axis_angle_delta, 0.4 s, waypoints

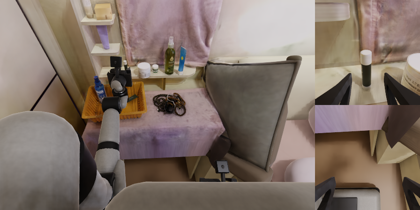R 284 -162 -111, 67 -1 -74, -1 -100 0, 89. L 699 217 141, 100 -8 -4, -8 -100 0, 43. Base. Camera 65 62 554, 70 0 -72, 0 -100 0

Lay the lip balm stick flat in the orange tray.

right position: 0.0 0.0 0.0; gripper: 8.9
left position: 2.6 -0.2 -0.3; rotation: -0.09 -0.69 0.72 0.5; gripper: 4.0
base: 0.0 0.0 0.0
